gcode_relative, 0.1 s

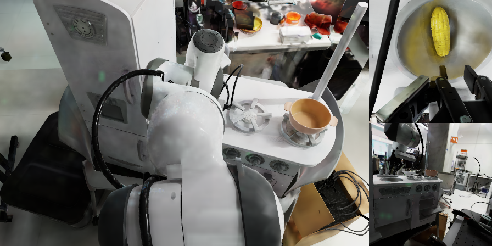R 820 -8 311, 36 5 -93, 11 99 10, 30. Camera 156 39 1047, 60 -1 -80, -2 -100 0

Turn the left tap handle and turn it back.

G91 G1 X5.9 Y1.6 Z4.7 A3.8 B-0.8 C-4.2 S30.2
